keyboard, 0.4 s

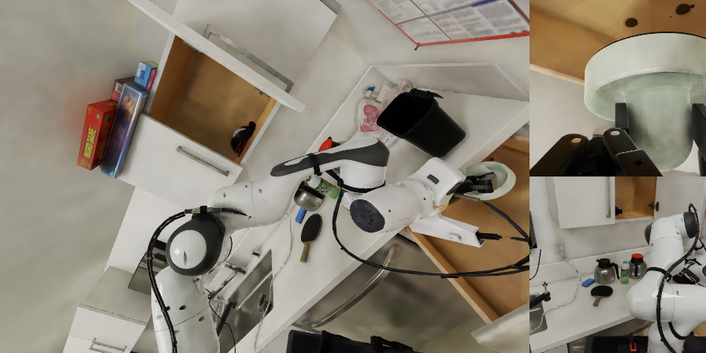R 60 564 450, 53 77 36, -55 -1 84, 46. Camera 599, -40 24 88, 52 86 0

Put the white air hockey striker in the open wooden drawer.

> d16 f88 w3 i1 e1 l2 x40
